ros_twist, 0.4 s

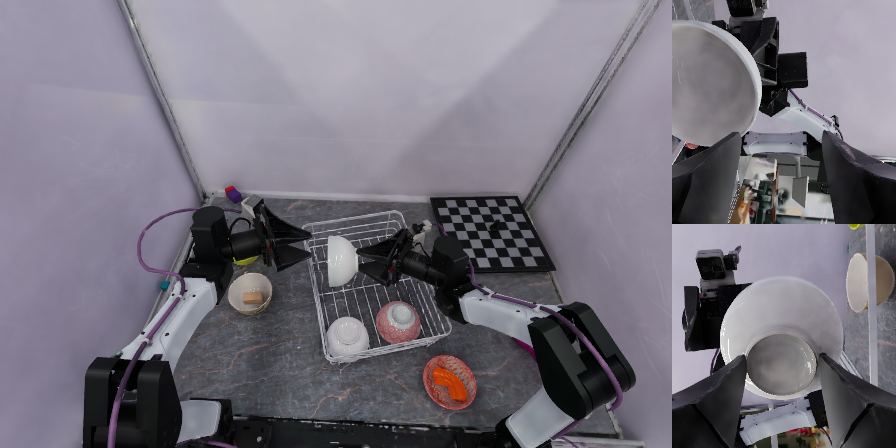R 340 8 232, 45 89 -9, -7 -6 -100, 54. L 314 136 312, 42 -90 -8, 2 -8 100, 59. Camera -120 47 885, 65 3 -76, 5 -100 0

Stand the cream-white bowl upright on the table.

right_twist: {linear: {x: 0.001, y: -0.002, z: 0.002}, angular: {x: 0.01, y: 0.00, z: 0.01}}
right_gripper: {position: 0.038}
left_twist: {linear: {x: 0.000, y: 0.000, z: -0.001}, angular: {x: 0.00, y: 0.00, z: 0.00}}
left_gripper: {position: 0.060}
